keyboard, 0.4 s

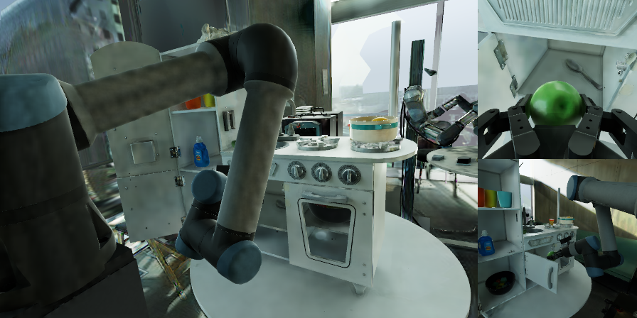R -7 324 778, 27 49 83, 95 0 -31, 60. Camera 639, -2 23 97, 99 10 0

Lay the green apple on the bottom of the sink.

> d6 r95 s4 k13 j4 x40
